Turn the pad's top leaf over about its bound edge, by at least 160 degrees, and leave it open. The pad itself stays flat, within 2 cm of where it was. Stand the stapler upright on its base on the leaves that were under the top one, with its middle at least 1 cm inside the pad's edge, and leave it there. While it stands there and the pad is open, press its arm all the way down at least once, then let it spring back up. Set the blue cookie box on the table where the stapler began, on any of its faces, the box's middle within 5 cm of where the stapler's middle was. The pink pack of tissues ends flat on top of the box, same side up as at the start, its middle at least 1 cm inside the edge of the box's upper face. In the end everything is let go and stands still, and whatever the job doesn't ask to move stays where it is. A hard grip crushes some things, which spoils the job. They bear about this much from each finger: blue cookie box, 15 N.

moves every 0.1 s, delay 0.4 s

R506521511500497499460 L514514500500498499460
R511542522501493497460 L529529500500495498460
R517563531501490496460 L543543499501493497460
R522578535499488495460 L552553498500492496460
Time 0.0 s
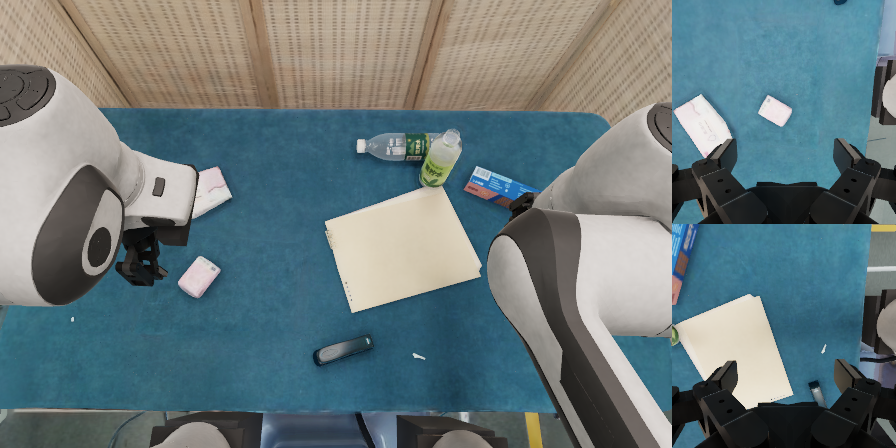C569 R566646289501600498498498400085e560561172 L439644296498600499496499400085e436560178

R524584536497487495460 L553557498499491496460
R526584537497487495460 L552557498499491496460
R526582538498487495474 L551556499499490496464
R526581538498487495490 L551555500499490496480
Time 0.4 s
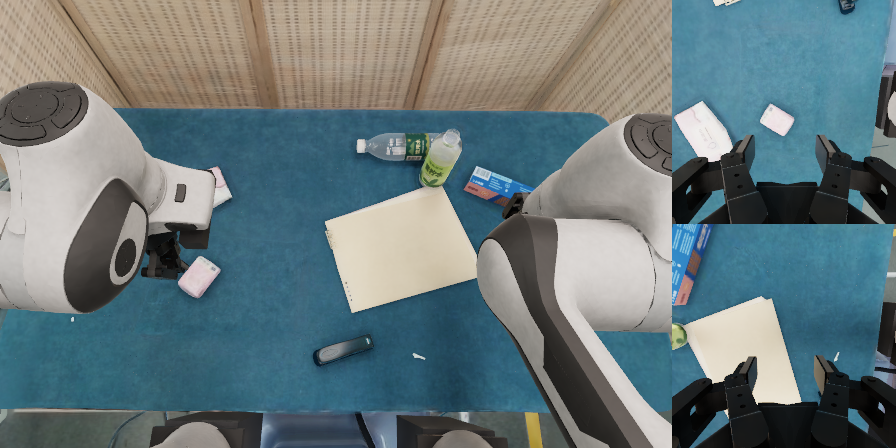C569 R567654295503600502502502400046e560558179 L446650296499600501499501400050e437559180

R526579539498487495500 L551555499498490495495
R526578541498487495500 L551555499498490495500
R524575539498489495500 L551555499498491495500
R522573537499490496499 L551555499498491496500
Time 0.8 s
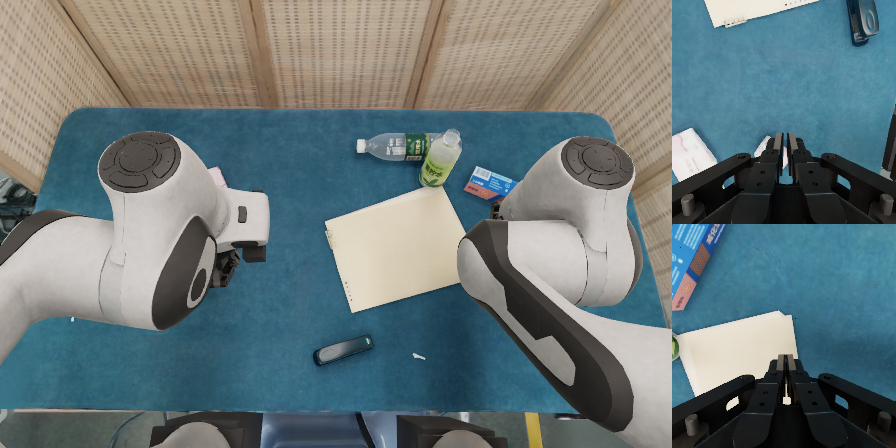C569 R573677305507600503513502401001e562553202 L461665296502600502506502400003e437556187

R516562526499494497499 L551556498498491496499
R511551517499497498499 L552556498498490496499
R506536510 L553556499498491496499
R504524507 L555555500498491495499
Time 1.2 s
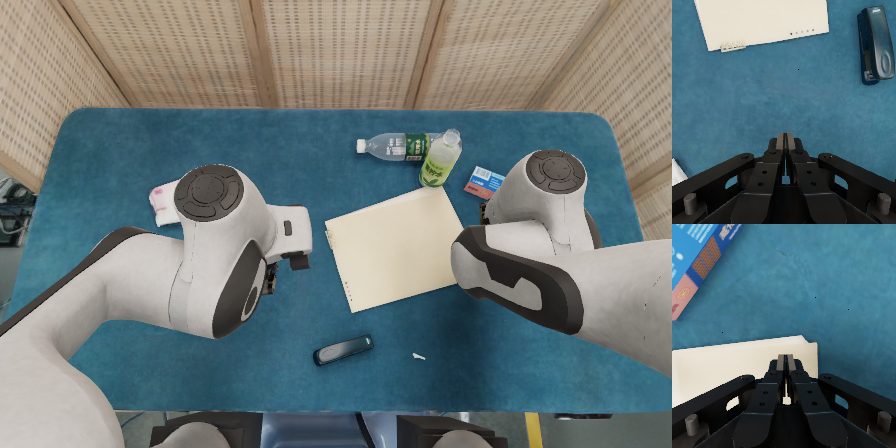C569 R579697314512599504525501403001e564555229 L475679296506600503514502401001e440553200

R503513505 L552554501498492496499
R502507504 L548553501497493496499
R502505503 L533549502497495498499
R501504503 L521544502498497498499
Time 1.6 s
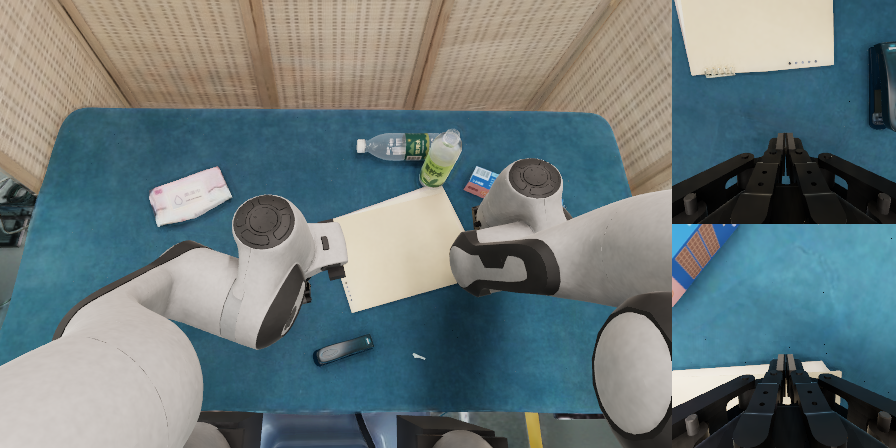C569 R581712318513599503529500404001e567561246 L488693295508600505522503402001e445553217

R501505503 L510535503
R501505503 L504527503
R501505502 L502517502
R501505502 L503509502
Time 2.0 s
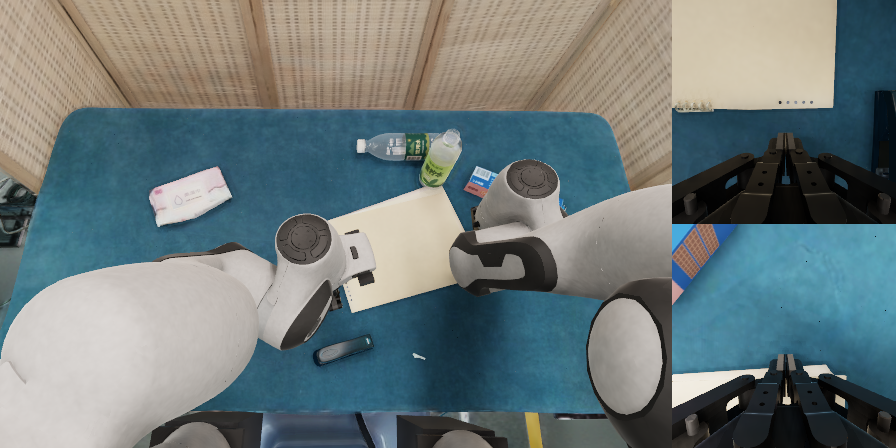C569 R582713319513599503529500404001e567562248 L500705295511599504527501404001e450556234

R501504501 L503505502
R500502501 L503504501
L502504501
L502504500
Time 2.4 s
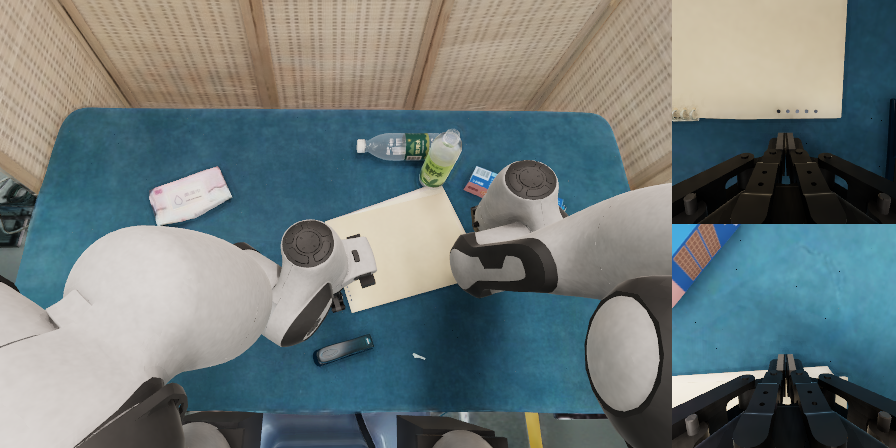C569 R582714319513599504529500404001e567563248 L501713295512599503528500404001e453560244

L502504500
L502504500
L501504501
L501503501
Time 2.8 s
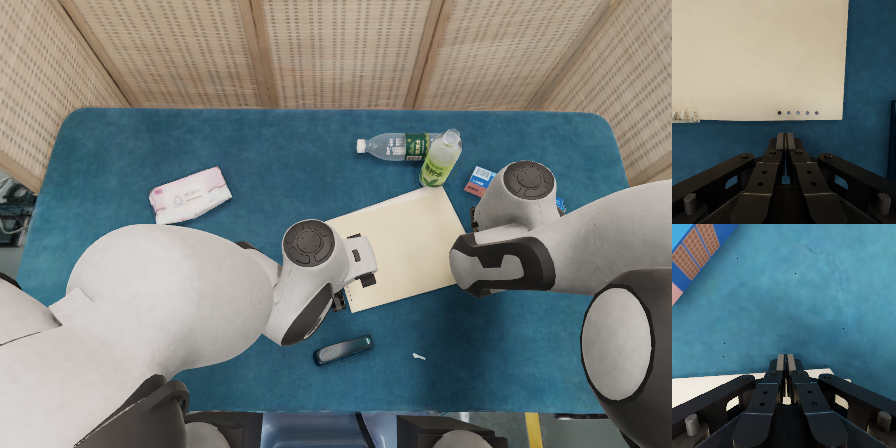C569 R582715320514599504529500404001e567563250 L502713295512599504528500404001e453561245

hold
hold
hold
hold
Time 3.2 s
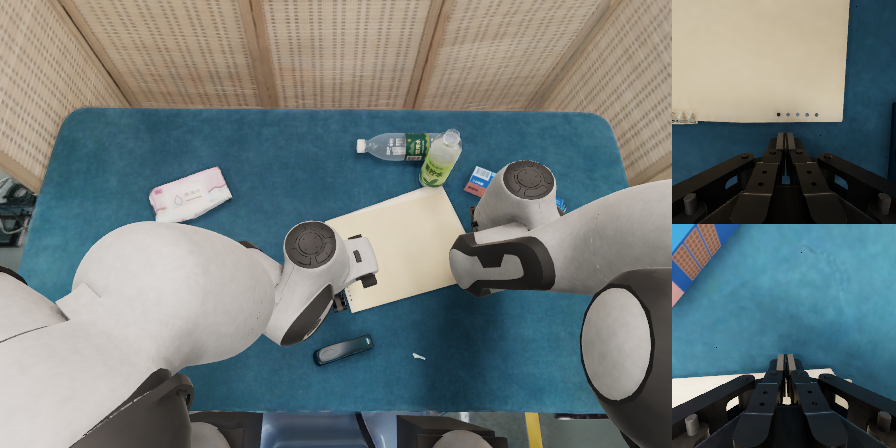C569 R582715320514599504529500404001e567563250 L502714295511599504529500404001e454561246

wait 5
R499501500 L499501501
R498504500 L499504503
R498505500 L499505504500501500499
R498507500 L500507503
R498509500 L501509502
R499510500 L501509501
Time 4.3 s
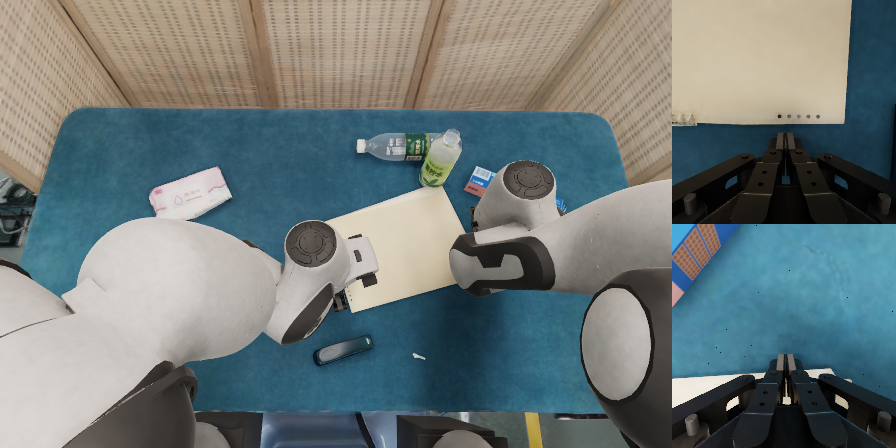C569 R582715320514599504529500404001e567563250 L502715296512599503529500404001e454561247

R500511500 L501509501
R500512500 L501508501
R500512500 L501507501
R500511501 L501505501
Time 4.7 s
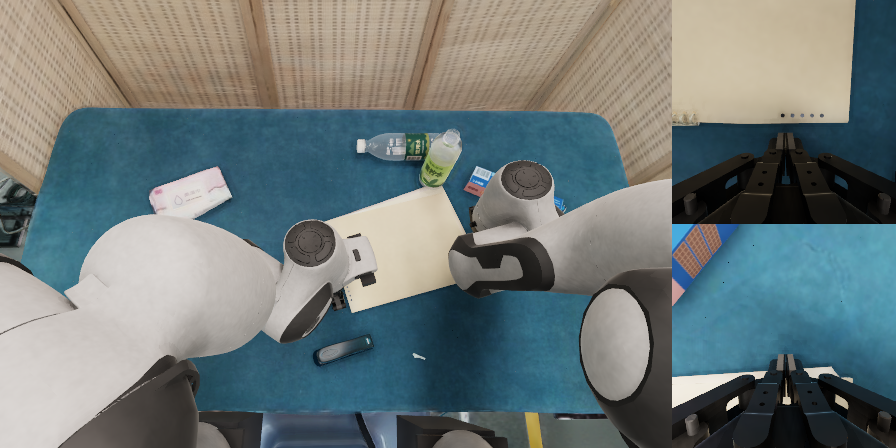C569 R581715320514599504529500404001e567563250 L502715296511599504528500404001e454562247

R500510501 L501504501
R500508501 L501503501
R501508502 L501503502
R501507502 L501503501
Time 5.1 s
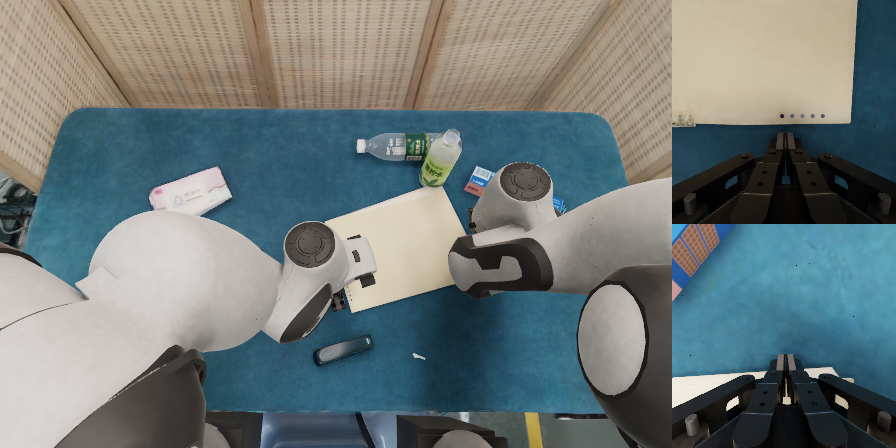C569 R581716320514599504529500404001e567564250 L502717296511599504528500404001e455563249

R501507502 L501503501
R500506502 L501502500
R500503502
R500502503
R500502503
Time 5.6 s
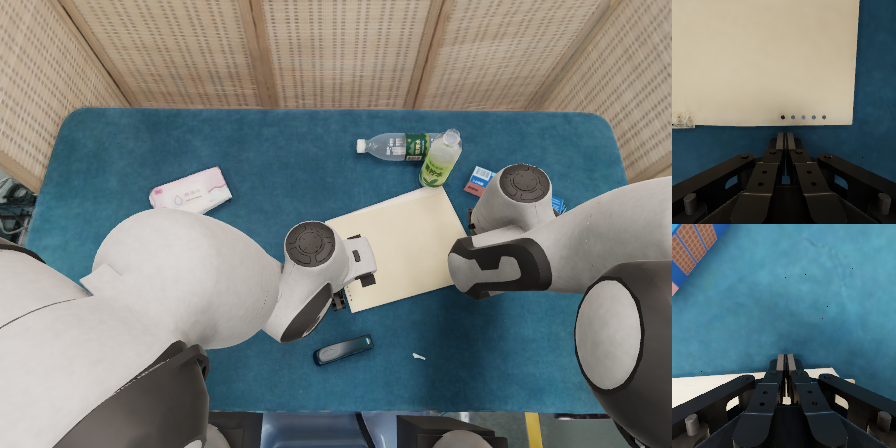C569 R581717319514599504529500404001e567564251 L502717296512599503528500404001e455563249

R500502503
R500502503
R500502503
R500502503
R500502503
R500502503
R500502503
R500502503
R500503503 L500502500
R500505503 L500504500
R500505503 L500504500
R500505503 L500504500
R500505503 L500504500
R500505503 L500504500
R500505503 L500504500
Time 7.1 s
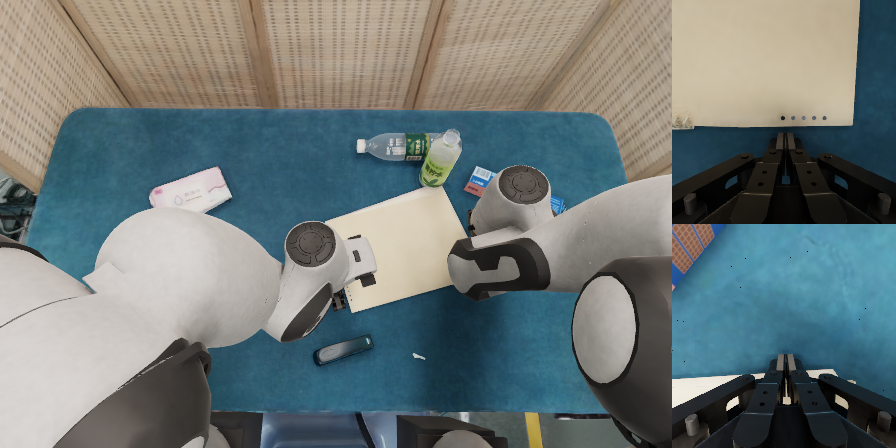C569 R581718319514599504529500404001e567565252 L502718296512599503528500404001e455563250

R500505503 L500504500
R500505503 L500504500
R500505503 L500504500
R500505503 L500504500
R500505503 L500504500
R500505503 L500504500
R500505503 L500504500
R500505503 L500504500
R498503502 L501505501
R495502501 L502505501
R493500500 L503506501
R493500500 L503506501
R493500500 L504506501
R494500500 L505506502
R495500499 L505506502
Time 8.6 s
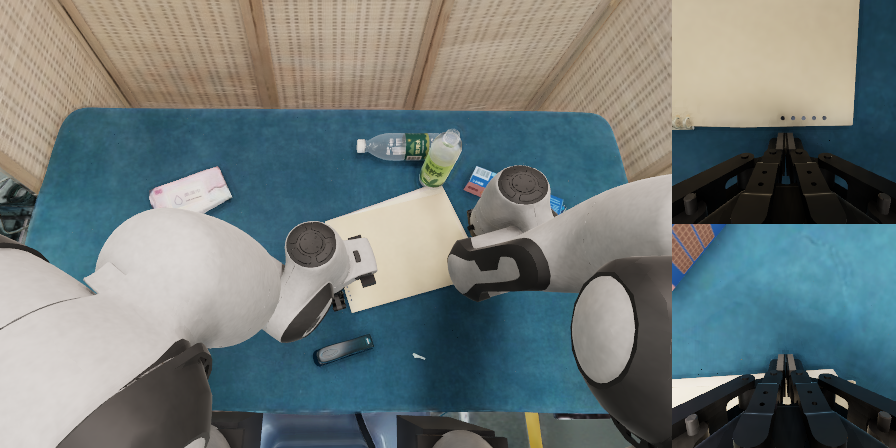C569 R581718319514599504529500404001e567565252 L502718296511599504527500404001e456563250

R495500498 L505506502
R496500498 L505506502
R496500498 L505506502
R496500498 L505506502
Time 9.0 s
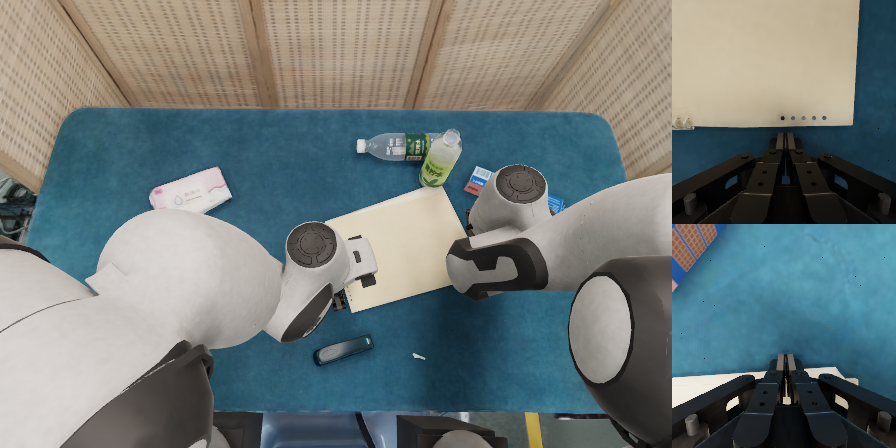C569 R581718320514599504529500404001e566565252 L502718296511599504527500404001e456563249

R496500498 L505506502
R496500498 L505506502
R496500498 L505506502
R496500498 L505506502
R496500498 L505506502
R496500498 L505506502
R496500498 L505506502
R496500498 L505506502
R494500497 L505506502
R491500497 L505506502
R489500496 L505506502
R489500495 L505506502
R490500493 L505506502
R500500500 L505506502
R500500500 L505506502
L505506502
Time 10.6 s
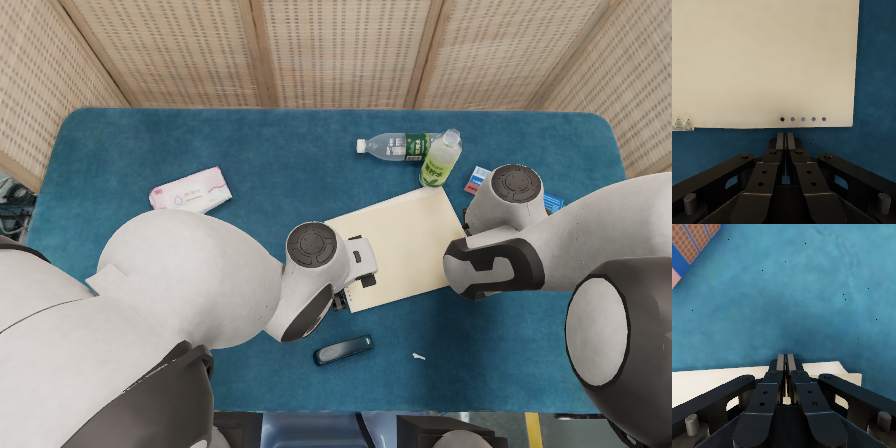C569 R578718320514599504529500404001e566565252 L502718296511599504527501404001e456563249

L505506502
L505506502
L505506502
L505506502
L505506502
L505506502
R499500499 L505506502
R498500497 L505506502
R497500496 L505506502
R497500495 L505506502
R496500495 L505506502
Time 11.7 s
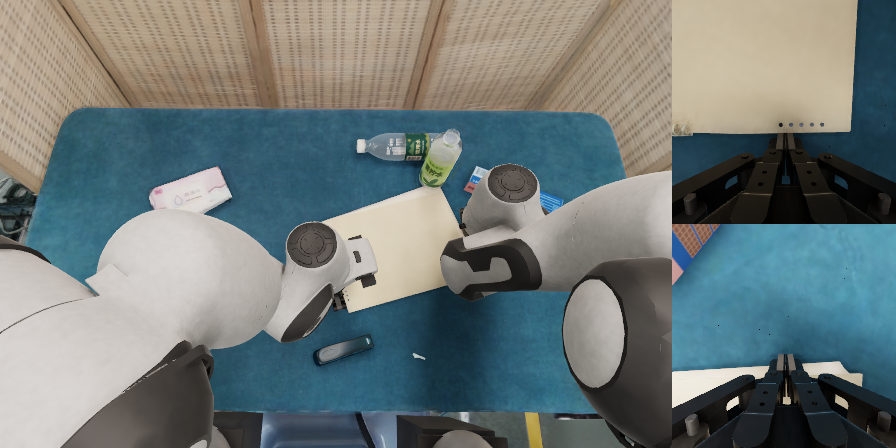C569 R577718320514599504529500404001e565565252 L502718296511599504527501404001e456563249

R495500494 L505506502
R495500493 L505506502
R494500493 L505506502
R494500493 L505506502
R494500493 L505506502
R494500493 L505506502
R494500493 L505506502
R494500493 L505506502
R494500493 L505506502
R494500493 L505506502
R494500493 L505506502
R494500493 L505506502
R494500493 L505506502
R494500493 L505506502
R494500493 L505506502
R494500493 L505506502
R494499492 L505506502
R494498492 L505506502
R494496491 L505506502
R494494490 L505506502
R494489489 L505506502
R494484488 L505506502
R493474488 L505506502
R493464488 L505506502
R491454487 L505506502
R493447487 L505506502
R500456487 L505506502
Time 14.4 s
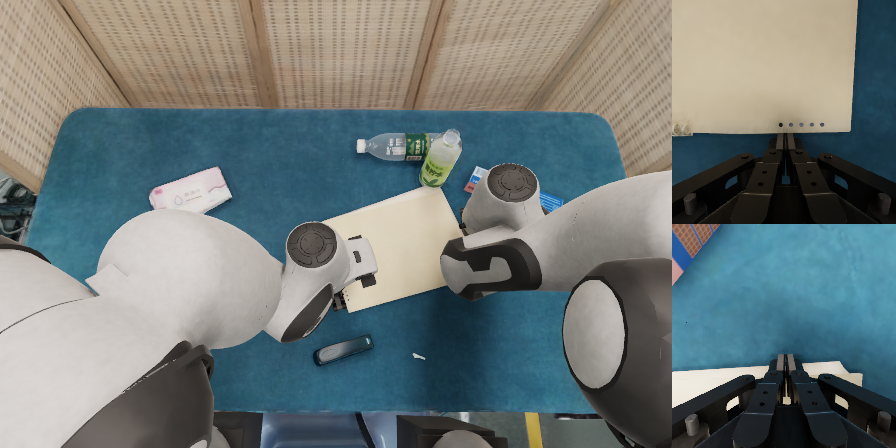C569 R577717320514599504529500404001e565564251 L502718296511599504527501404001e456563249

R504468487 L505506502
R508481488 L505506502
R510489489 L505506502
R510492492 L505506502
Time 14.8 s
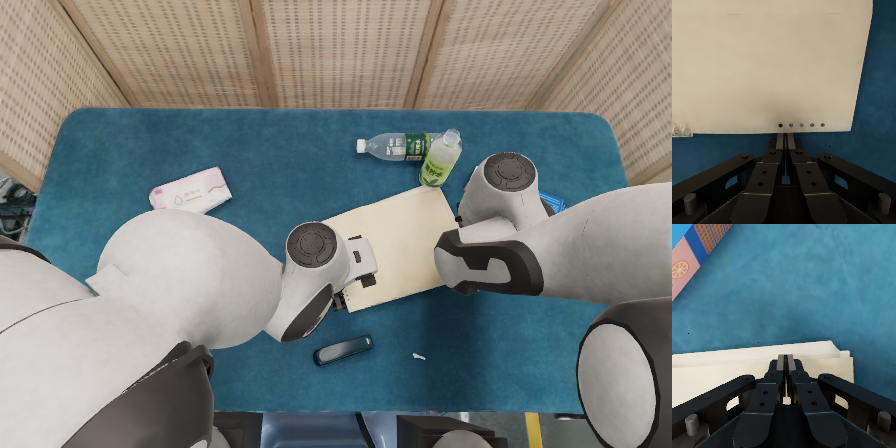C569 R573709320514599503527499404001e564561245 L502718296511599504527501404001e456563249

R509493497 L505506502
R506494501 L505506502
R503495502 L505506502
R500498502 L505506502
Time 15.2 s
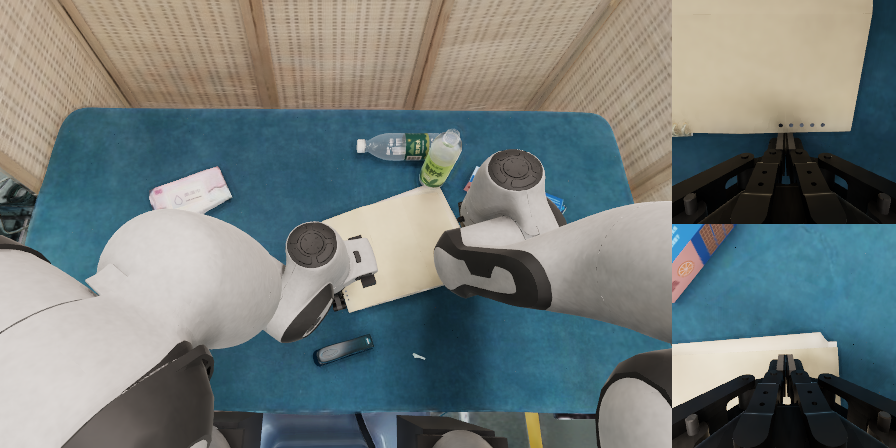C569 R573704317514599503528499404001e564558238 L502718296511599504527501404001e456563249

L505506502
L505506502
R499501501 L505506502
R499501501 L505506502
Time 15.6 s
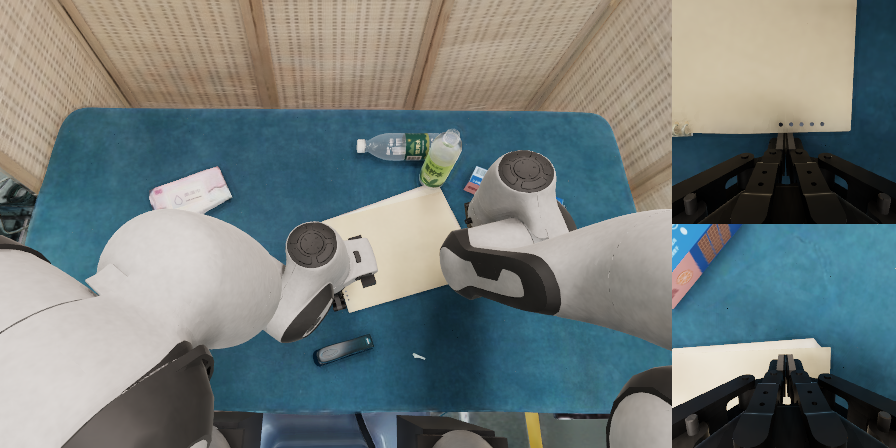C569 R575702317513599504529500404001e564557236 L502718296511599504527501404001e456563249

R499501501 L505506502
R499501501 L505506502
R499501501 L505506502
L505506502
L505506502
L505506502
L505506502
R506510504499499503499 L505506502
R512519508498499506499 L505506502
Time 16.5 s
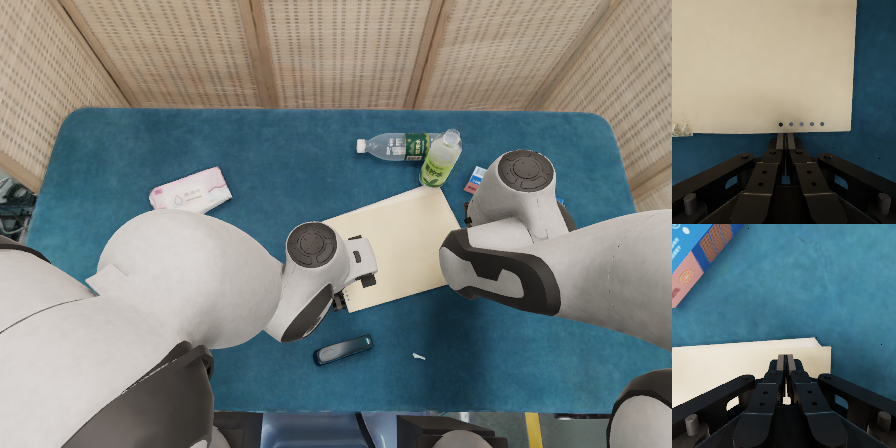C569 R574702317514599504529500404001e564557236 L502718296511599504527501404001e456563249

R516528510498499507499 L505506502
R520535514498500507499 L505506502
R516538514500500505499 L505506502
R509539514 L505506502
R502532512 L505506502
R498524511 L505506502
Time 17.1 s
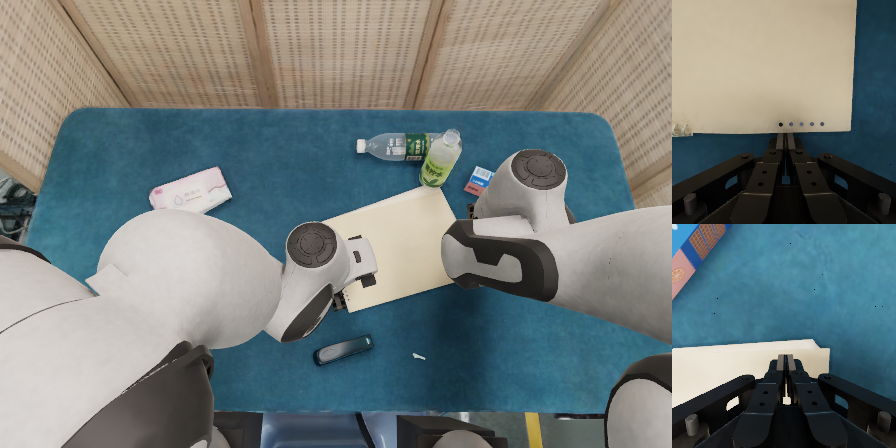C569 R577705316508600501529499404001e565558239 L502718296511599504527501404001e456563249

R497517510 L505506502
R498512510 L505506502
R499511509 L505506502
R499511509 L505506502
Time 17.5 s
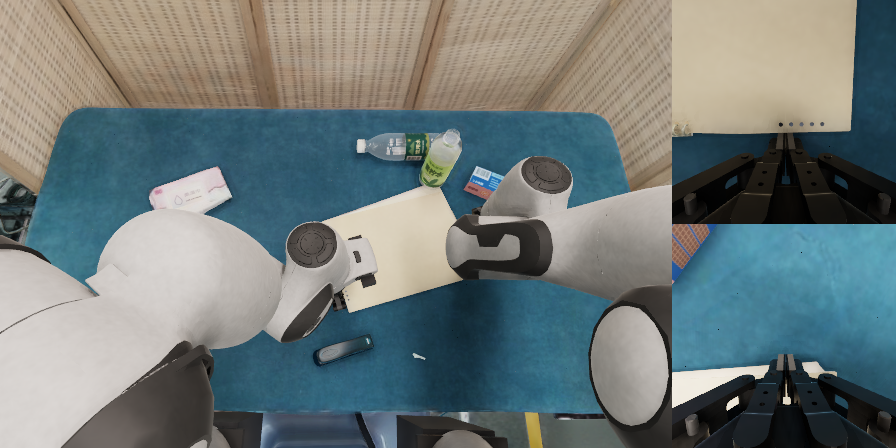C569 R580714317505600500529498404001e567562247 L502718296511599504527501404001e456563249

R499510509 L505506502
R499509509 L505506502
R499508509 L505506502
R499507509 L505506502
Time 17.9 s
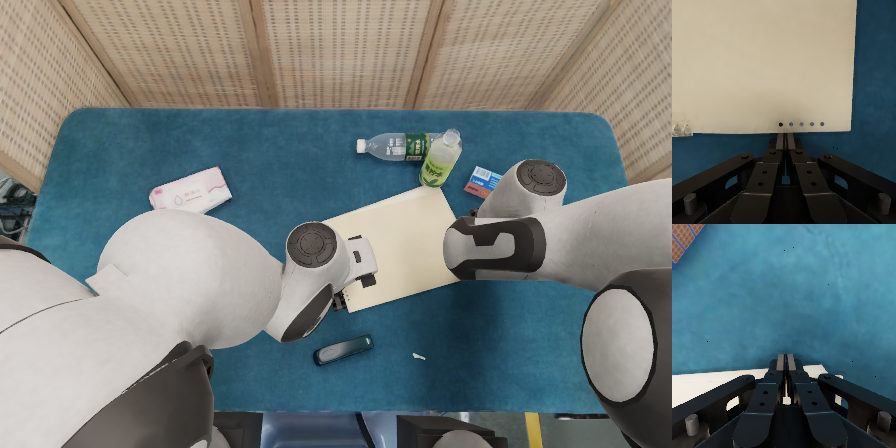C569 R580716318505600500529498404001e567564250 L502718296511599504527501404001e456563249

R500506507 L505506502
R500505504 L505506502
R500500500 L505506502
L505506502
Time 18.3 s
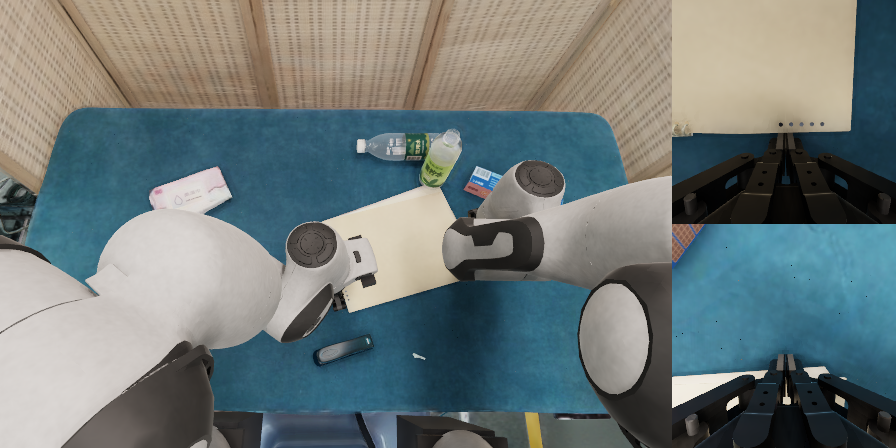C569 R580717319505600501529499404001e567564251 L502718296511599504527501404001e456563249

L505506502
L505506502
L505506502
L505506502
L505506502
L505506502
L505506502
R498500500 L505506502
R497501499 L505506502
R496501498 L505506502
R494501498 L505506502
R493501497 L505506502
R492501496 L505506502
R490500495 L505506502
R489500494 L505506502
R488500493 L505506502
R486500492 L505506502
R487500492 L505506502
R487500492 L505506502
R487500492 L505506502
R487500492 L505506502
R487500492 L505506502
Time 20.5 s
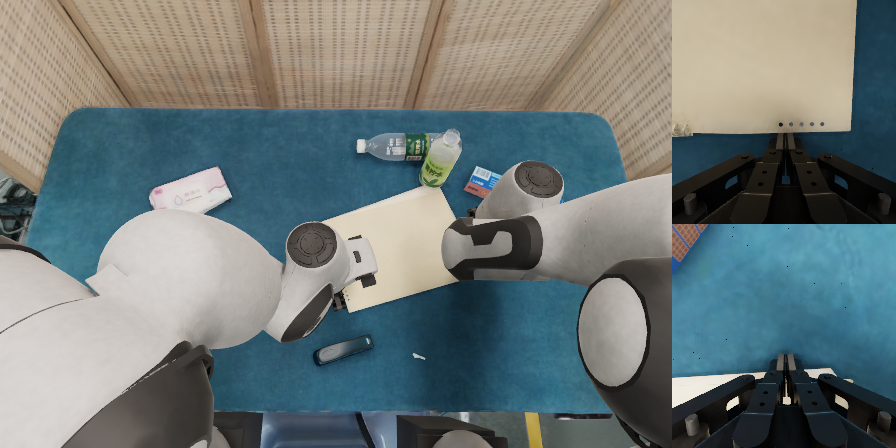C569 R580718319505600501529500404001e568565252 L502718296511599504527501404001e456563249

R487500492 L505506502
R487500492 L505506502
R487500492 L505506502
R487500492 L505506502
R487500492 L505506502
R487500492 L505506502
R487500492 L505506502
R487500492 L505506502
R487499492 L505506502
R487499493 L505506502
R487498493 L505506502
R487498493 L505506502
R487498493 L505506502
R487498493 L505506502
R487498493 L505506502
R487498493 L505506502
R487498493 L505506502
R487498493 L505506502
R487498493 L505506502
R487498493 L505506502
R487498493 L505506502
R487498493 L505506502
R487498493 L505506502
R487498493 L505506502
R487498493 L505506502
R493493497500500498499 L505506502
R498488501501500497499 L505506502
R502484501501500495499 L505506502
R507479502502501493499 L505506502
R510479500502501493499 L505506502
R510480499502501493499 L505506502
R507486497501501494499 L505506502
